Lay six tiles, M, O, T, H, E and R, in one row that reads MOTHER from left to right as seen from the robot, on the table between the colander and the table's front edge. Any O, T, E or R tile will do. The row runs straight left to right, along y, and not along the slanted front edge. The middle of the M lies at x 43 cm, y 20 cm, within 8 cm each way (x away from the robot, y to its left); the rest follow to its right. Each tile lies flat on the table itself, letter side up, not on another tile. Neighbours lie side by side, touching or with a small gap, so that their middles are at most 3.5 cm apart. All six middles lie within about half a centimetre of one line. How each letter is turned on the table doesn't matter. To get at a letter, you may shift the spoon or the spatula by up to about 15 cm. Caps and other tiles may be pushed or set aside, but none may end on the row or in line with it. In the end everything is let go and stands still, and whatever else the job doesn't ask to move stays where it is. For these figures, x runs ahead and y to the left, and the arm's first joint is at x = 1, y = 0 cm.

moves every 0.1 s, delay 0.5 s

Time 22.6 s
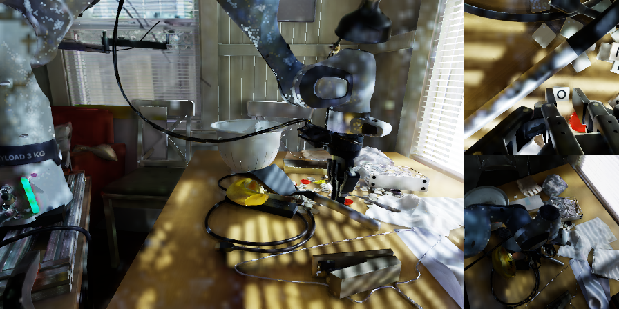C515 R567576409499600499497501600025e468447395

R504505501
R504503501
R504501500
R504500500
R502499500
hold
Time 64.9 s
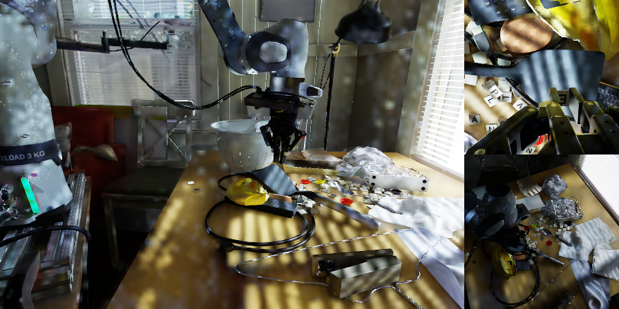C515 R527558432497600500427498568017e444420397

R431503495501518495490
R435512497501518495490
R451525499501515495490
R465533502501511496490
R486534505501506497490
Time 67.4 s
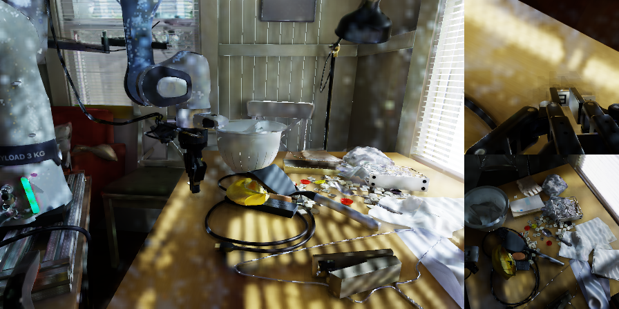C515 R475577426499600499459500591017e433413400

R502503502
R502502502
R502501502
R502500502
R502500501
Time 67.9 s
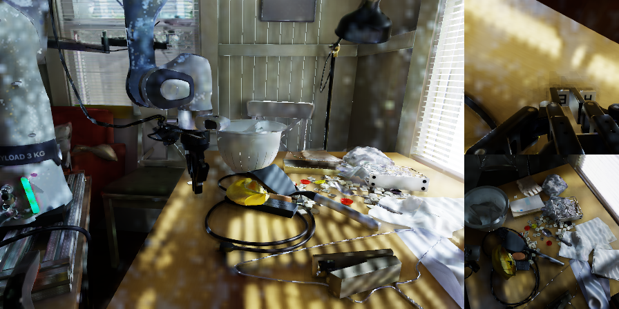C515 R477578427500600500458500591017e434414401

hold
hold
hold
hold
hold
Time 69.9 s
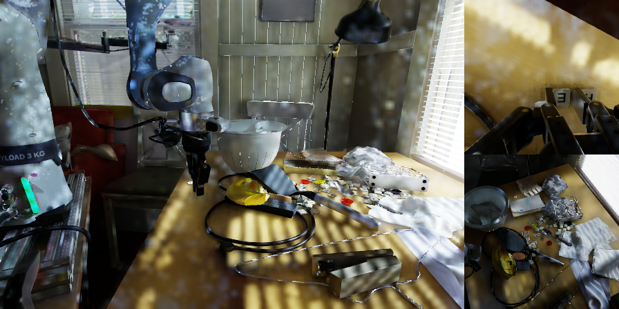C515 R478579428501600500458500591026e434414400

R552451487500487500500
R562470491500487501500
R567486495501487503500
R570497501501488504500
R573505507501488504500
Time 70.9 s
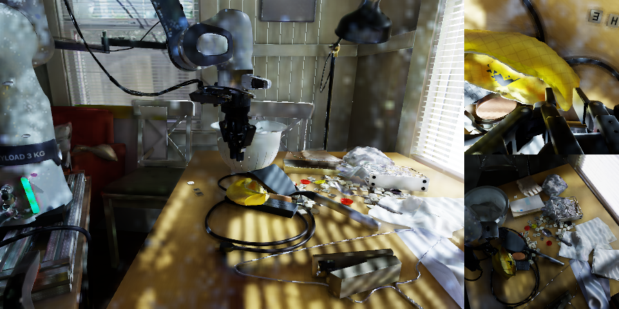C515 R509554427503600500442502581026e428410394

R570521530500486503500
R555533528500488503500
R542542525501490503500
R525543518501493503500
R514538511501495503500
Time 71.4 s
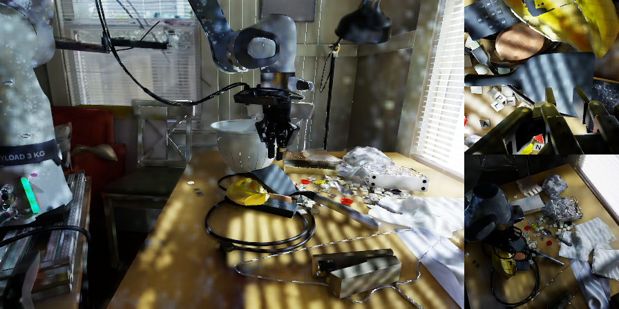C515 R536556434503600499432503573026e445421398

R508528506501497502500
R506519505501497501500
R505511504
R504507503
R503503503
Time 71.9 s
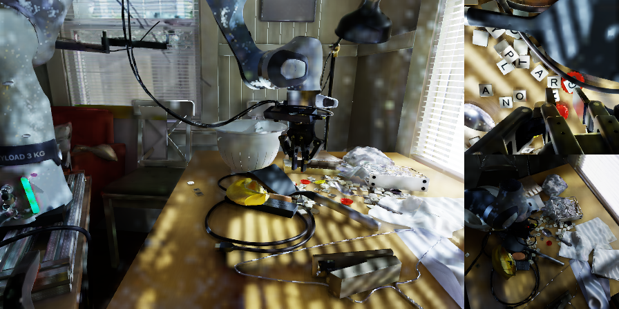C515 R550570441501600499425501566026e459435401

R503501503
R502499502
R502499502
R502499502
R502500502
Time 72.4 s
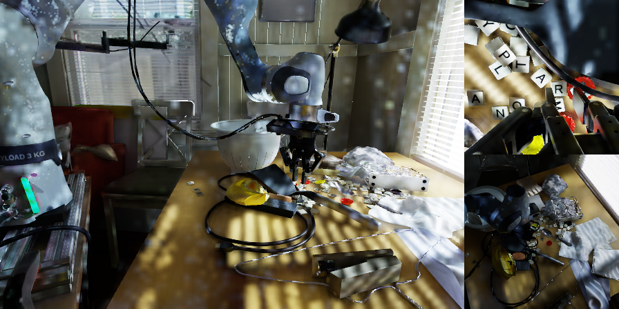C515 R551576441500600499425501566026e463441402

R502500502
R501501502
hold
hold
R500501501
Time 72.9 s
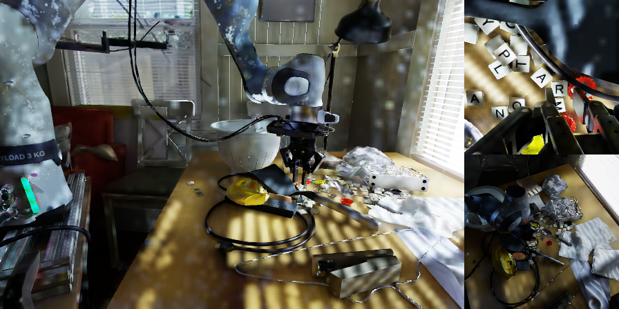C515 R551576441500600499424501565026e463441403

R500501501
hold
hold
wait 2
R500502501501501501476
R500504501501501501476
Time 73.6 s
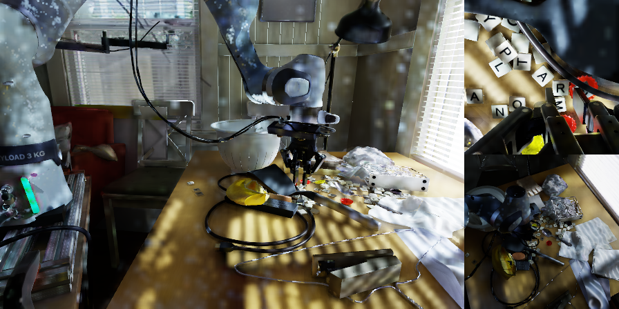C515 R551577441500600499423501564026e463442403

R499506501501501501479
R499506501501501501488
R499506501
R500506501
R500507501
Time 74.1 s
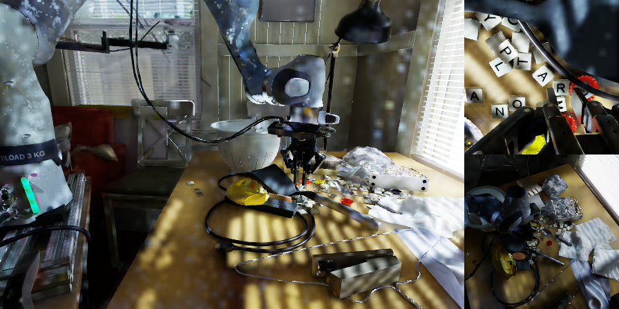C515 R552577441500600499423501564014e464442403

R500508501
R500511501
R499513501
R502513502
R505513503
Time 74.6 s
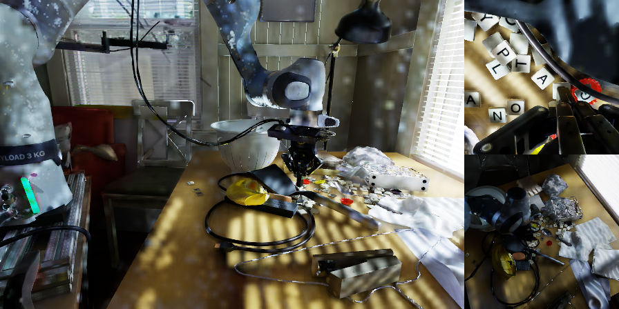C515 R551579442500600499423500564002e464444403

R508513504
R509513505
R509513505
R508513506
R508513506
R507513506
R504513504
R501513503
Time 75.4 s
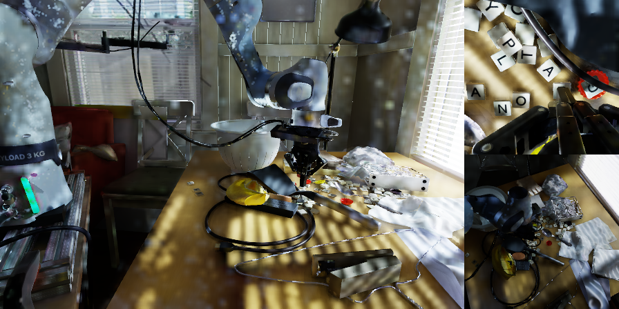C515 R554579442501600500424501565002e465445403

R498505502
R496497501
R494496499
R492495496
R490493494500500502524
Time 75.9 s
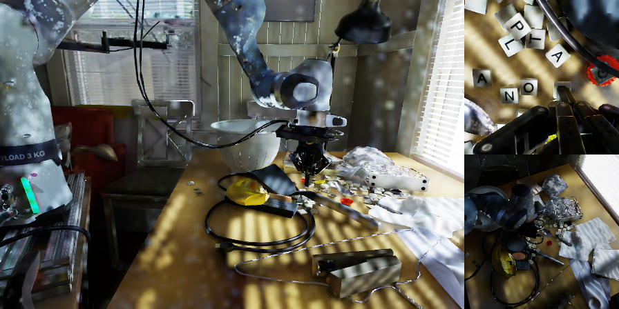C515 R558579444502600500424501565002e466448404

R489492492500500502524
R489492492500501502521
R488493492500501502512
R488493493
R488492493
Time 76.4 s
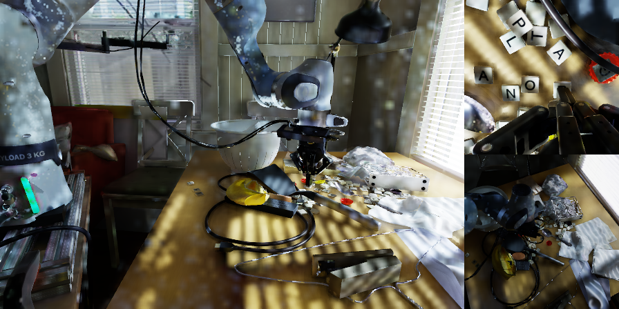C515 R559579444502600500423501564005e467448404

R488492494
R488492494
R489493494
R491494496
R494496498
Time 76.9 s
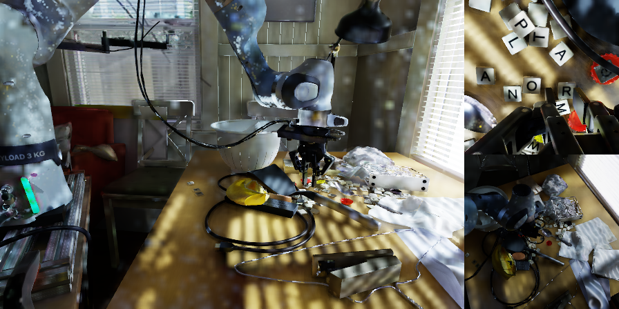C515 R559579444502600500423501564026e466448404

R496498500
R499500501
R500502501
R501502501
R502502501
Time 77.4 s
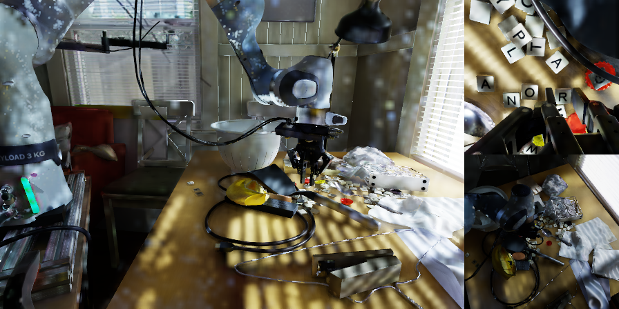C515 R556577442501600500424501565026e465445403

R502502502
R502502502
R502501502
R502501501
R503501501
R503502501
R503501501
R503501501
R503501501
R502502501
R502502501
R501502500
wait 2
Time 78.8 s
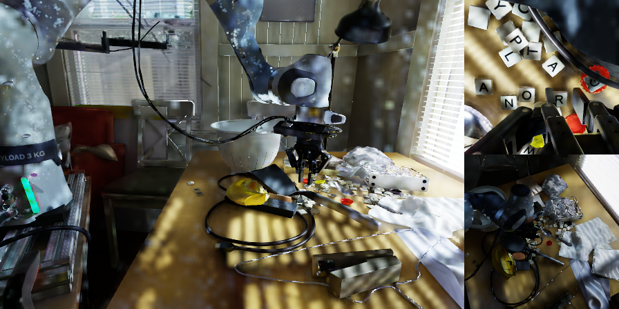C515 R556577442500600500424500565026e465444403

hold
hold
hold
R502500502
R503501504499501500500
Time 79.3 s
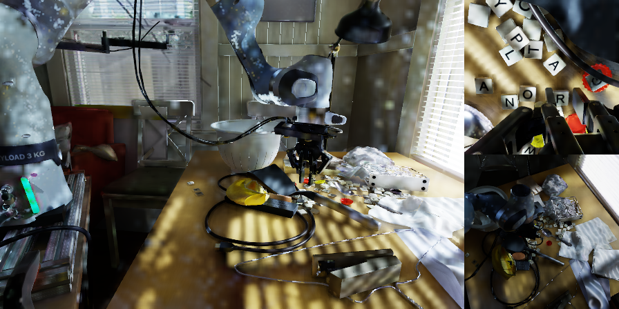C515 R556577442500600500424500565026e465445403

R503501504
R502502503
R501503502
R501503502
R500502501
R500502501
R500502501
R500502501
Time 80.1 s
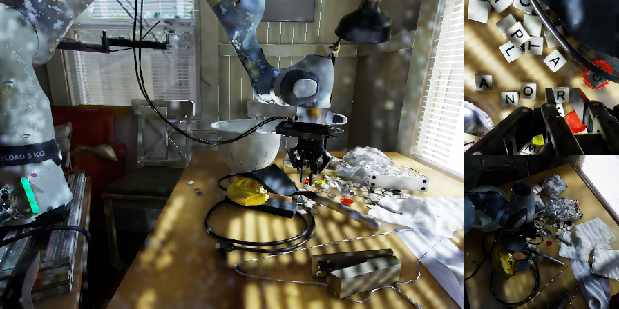C515 R557577443500600500424500565026e466446403

R500502501
R500502501
hold
R501502498
R501502497
R501502498
R501502498
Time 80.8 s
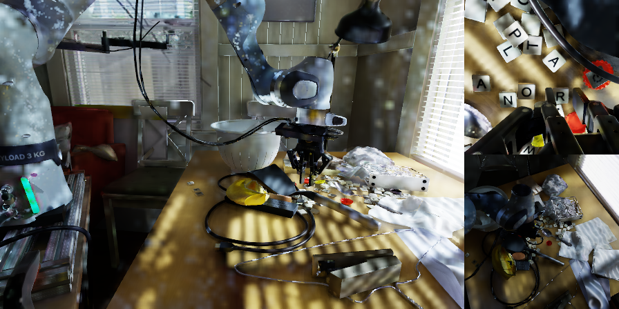C515 R556578443500600500424499565026e466447403

R501502499
R501502499
R501502499
R501502499
hold
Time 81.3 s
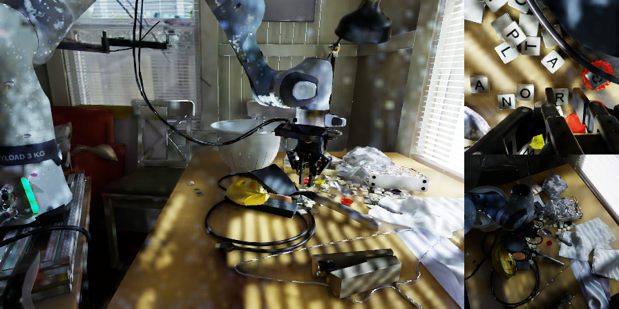C515 R556579443500600500425500566026e466447404

hold
R501502500
hold
R500502499
R500502499
R499502499
R499502499500500500474
R499503499500500500474
R499502499500500500477
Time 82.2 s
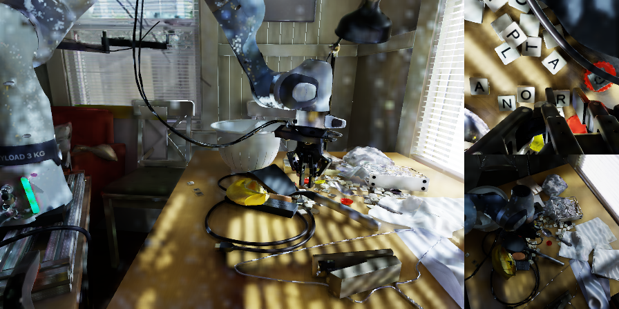C515 R556580443500600500425500566026e466447404

R499502498500500500482
R499499498500500500482
R499495498500500500482
R499495498
R499494499
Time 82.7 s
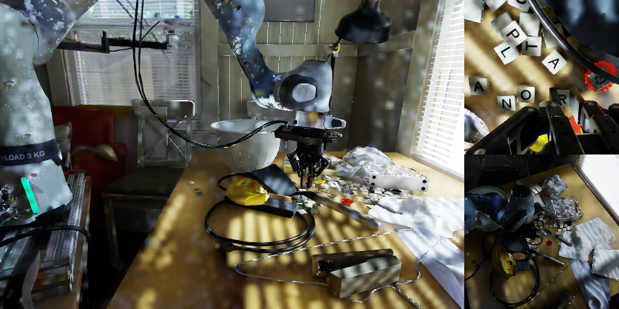C515 R557580443500600500425500566017e466447404

R499494499
R499493499
R499493499
R498493499
R498493499
R498492499
R498492499
R497493498
R496495498
R495498498
R494500498
R494500498
R495500498
R497499499
hold
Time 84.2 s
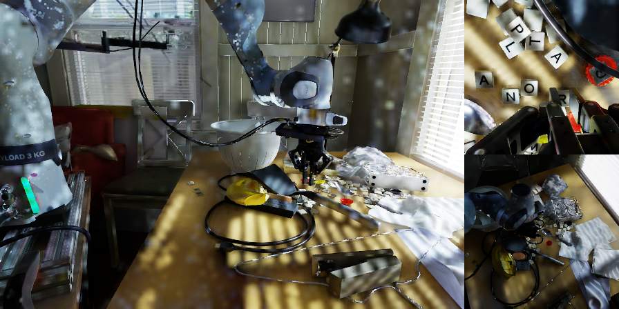C515 R558578443502600500425501566017e466447404

hold
hold
hold
R501494500
R501487500
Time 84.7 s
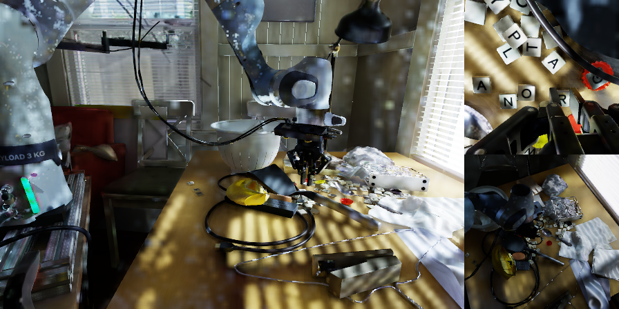C515 R556578443500600500425501566017e466446404

R501471500500501500490
R500458500
R485449493500505500490
R470445485500508500490
R450457477501510501490
R434468471501512501490
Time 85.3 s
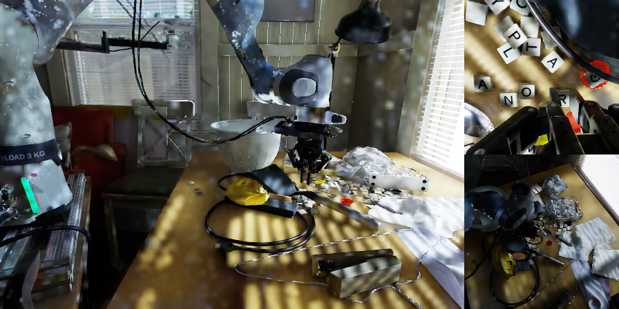C515 R556575443500600500425500566017e464443403

R424482470502512501490
R421491471502512499490
R420496474503512498490
R421496476503512498490
R422495479503512498490
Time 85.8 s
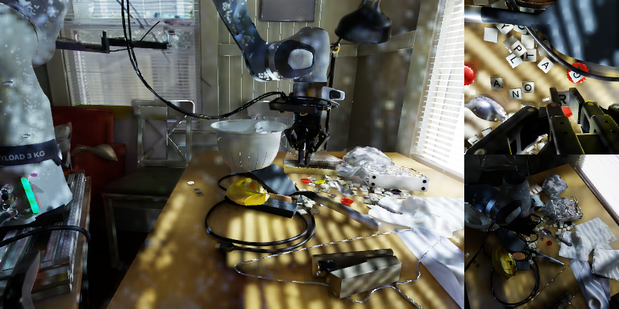C515 R548559437500600498430501572017e455430400

R424493481503512497490
R426492484503512497490
R426492488503512496490
R430501492503513496490
R433511496503514496490
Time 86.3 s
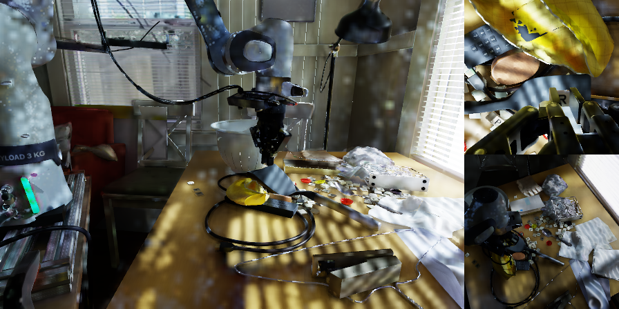C515 R519559427497600497440501580017e438416395

R449524500503511496490
R465533503503509496490
R486534505503506497490
R501535507502503497490
R512531507502502498490
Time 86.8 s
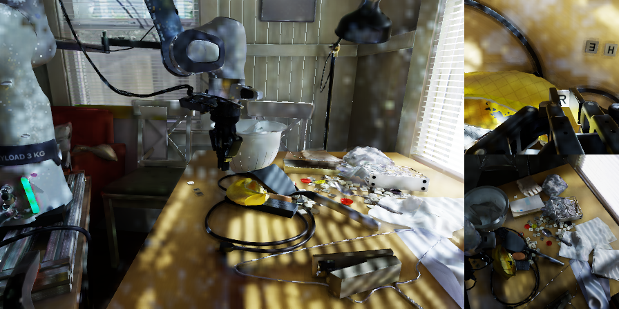C515 R489561420497600497452501588017e424408393

R516528508
R518523508
R520518508
R521513508
R520510508
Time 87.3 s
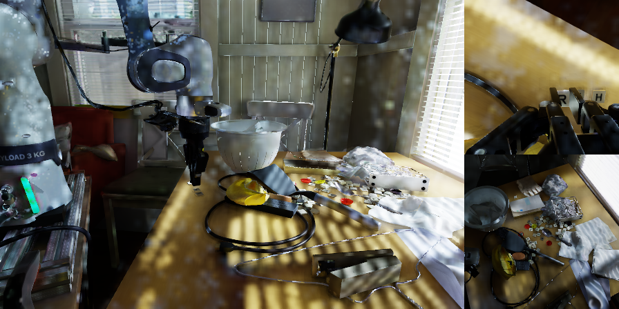C515 R476571419498600499458501591017e425408394

R520507508501500497490
R520506507501500497490
R520506507501500497490
R519506507
R516507506
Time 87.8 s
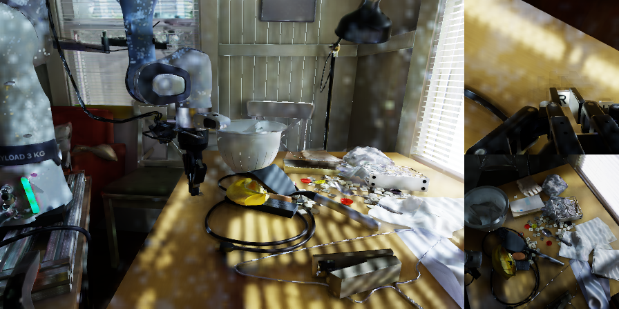C515 R476576419497600499458500591017e431412396

R511507504
R505505502
R503503501
R501501500
R501501500
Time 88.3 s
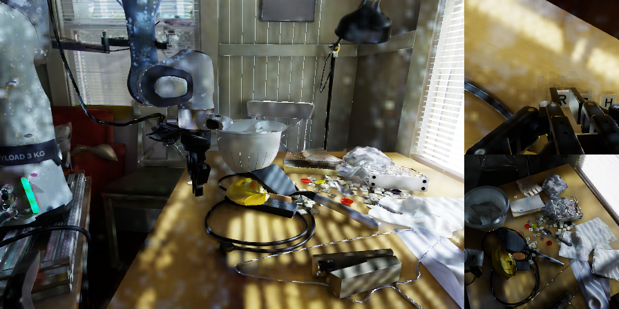C515 R479577420500600500458500591017e433413397

hold
hold
R500501500
R500501500
hold
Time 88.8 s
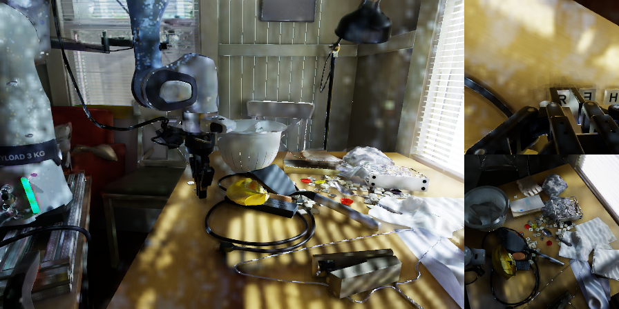C515 R481579421500600500458500591017e436414398

hold
hold
hold
R501501500
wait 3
R500501501500500500514
R500501500500500500509
R500501500500500500509
hold
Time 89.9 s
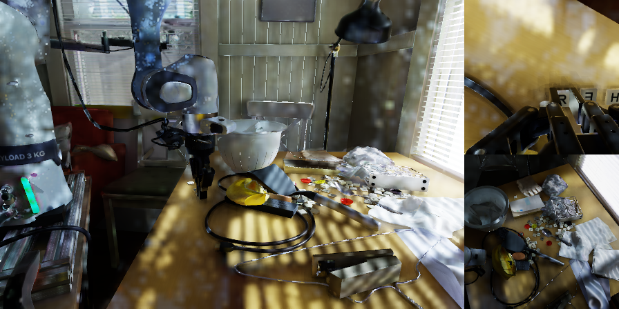C515 R481579421500600500458500591017e436415398

hold
hold
R500493500
R500485500
R500468500
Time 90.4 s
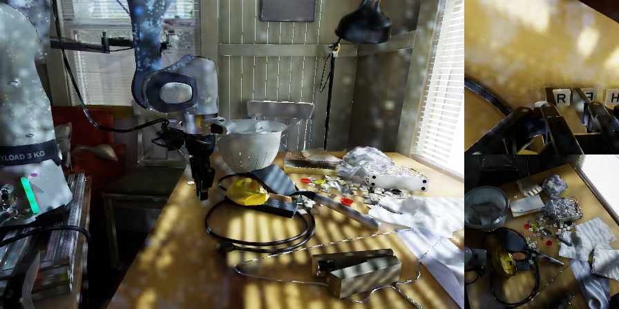C515 R481580421500600500458500591026e436414398

R499451500500499500500
R513437499499496501500
R526428497499492500500
R545439498499490500500
R559454500500489501500
R567475503501489502500
R573491506501489503500
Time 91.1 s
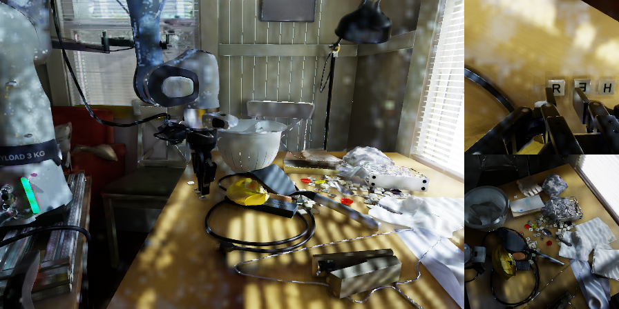C515 R483573423500600500458500591026e432412396

R576502508501489504500
R579508509501489505500
R581510509500488504500
R583509509500488504500
R583512509500488504500
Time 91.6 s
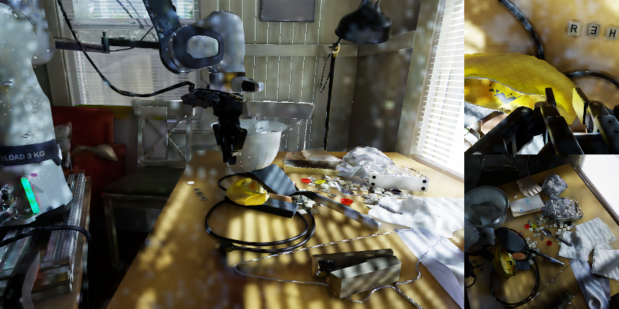C515 R505554423504600499447503585026e425409393

R583515509500487503500
R572529508501489503500
R560541507501490503500
R538546505501493503500
R522544503501495503500
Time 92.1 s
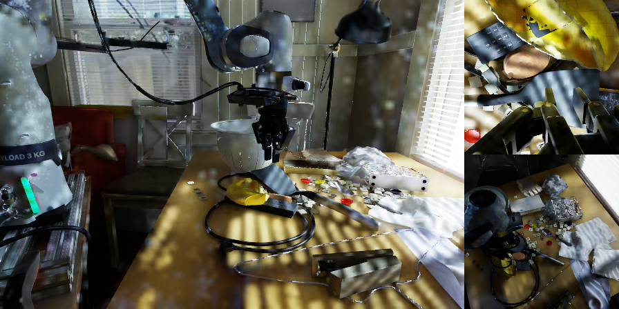C515 R533555427503600499437502578026e443419395

R511534502501497503500
R507523502501497501500
R506513502
R505507502
R504503502
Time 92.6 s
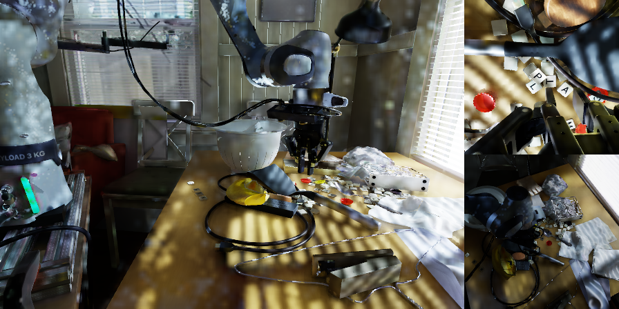C515 R552568428501600499431502572026e458433397

R503501501
R502499501
R502499501
R502499501
R502499501
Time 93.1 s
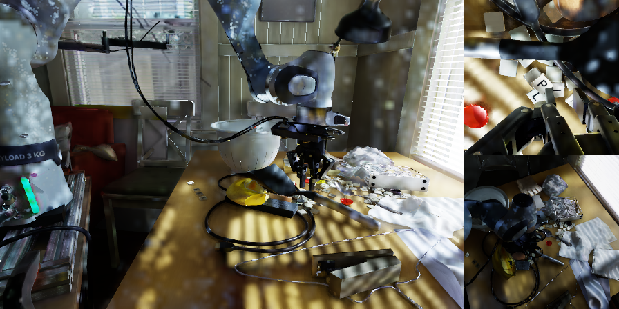C515 R553576429500600499430501572026e463440398

R502500501
hold
R500502501
R500502501
R499502501
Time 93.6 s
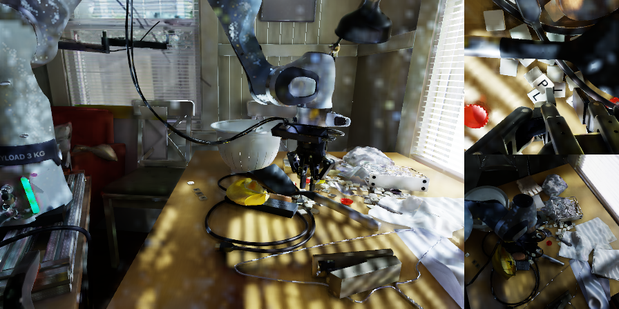C515 R554576429501600499430501571026e463440398

R500502501
hold
hold
hold
hold
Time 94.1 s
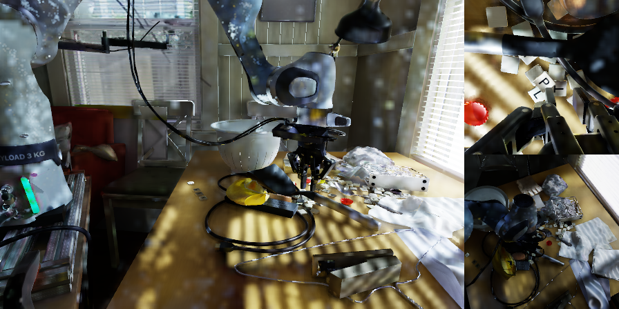C515 R554577429501600499429501570026e464441398

R499502501501501501476
R499504501501501501476
R498505502501501501479
R498506502501500501488
R499505503
R499505503
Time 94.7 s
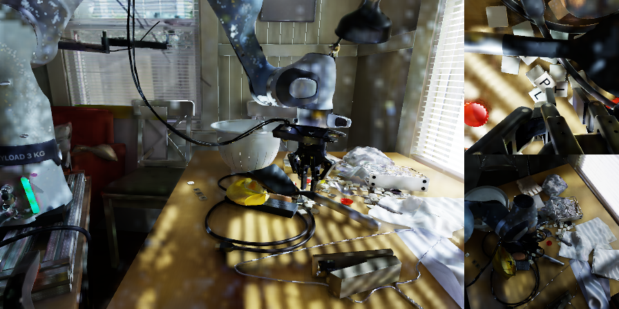C515 R554577429501600499429501570023e464441398

R499507502
R499509502
R500510502
R500513502
R502513504
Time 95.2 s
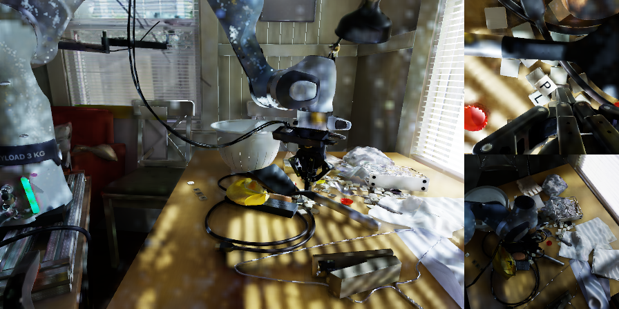C515 R554579428500600499429501570002e464442398

R504513506
R505513509
R506513510
R506513511
R505513512
R504513513
R504513513
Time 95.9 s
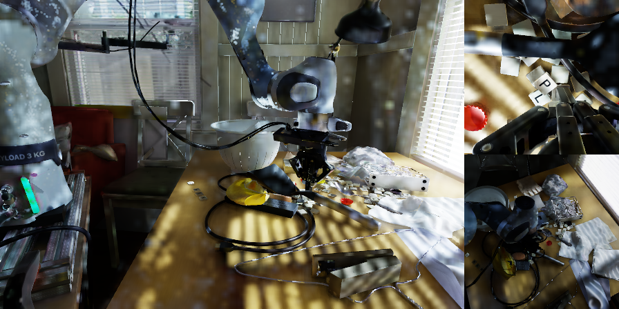C515 R555579429501600499429501570002e465443398

R503513514
R503513514
R503513514
R503513514
R501513512
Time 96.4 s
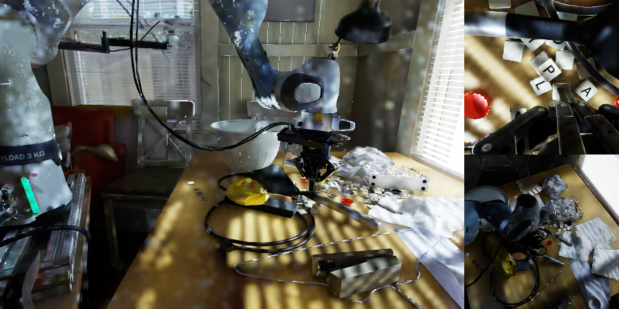C515 R558579431502600500429501570002e466445398

R499513510
R496505508
R495497507
R494496504
R494495501
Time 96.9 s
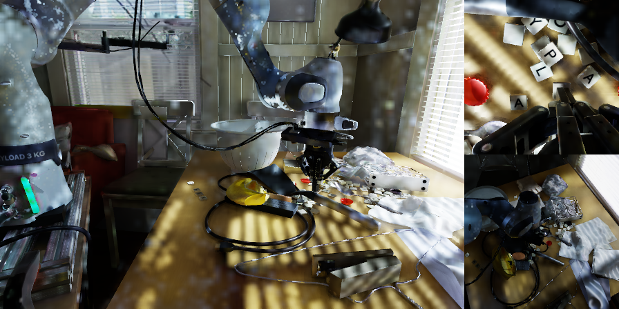C515 R561579434502600500428501569002e467447400

R494493497499502502524
R494492495499502502524
R494492495499502502521
R494492495499502502512
R493492496
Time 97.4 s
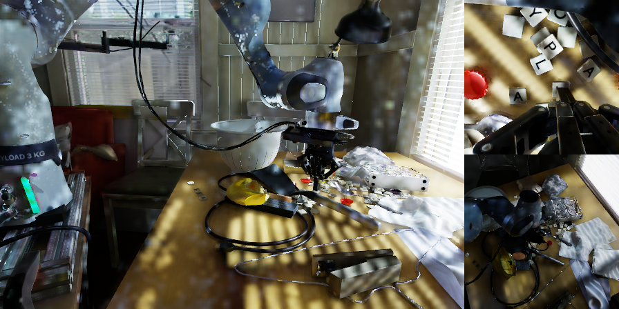C515 R562579435502600501428501569002e468448400

R493492497
R493493498
R494494499
R495497499
R495499500
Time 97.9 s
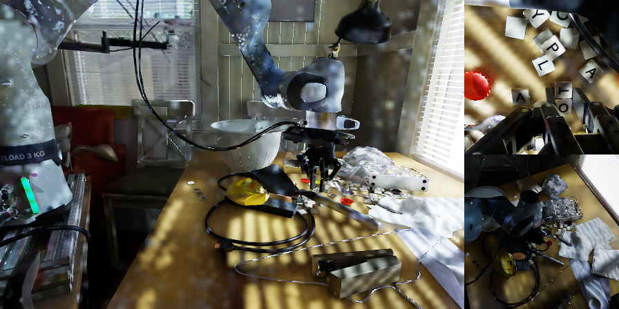C515 R562579434502600500428501570026e467448400

R495501500
R496502500
R498501500
hold
R502499501
